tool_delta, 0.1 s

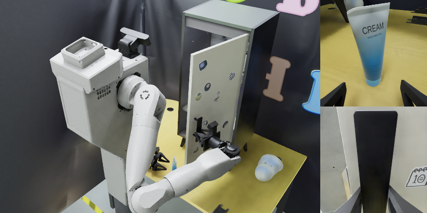R 187 951 1166, -60 6 80, 80 0 60, 31. L 40 1407 1403, 93 24 -28, -28 0 -96, 69. Camera 1461, 0 56 83, 100 0 0

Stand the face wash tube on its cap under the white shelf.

R496496499501499500469 L506502540500500500501
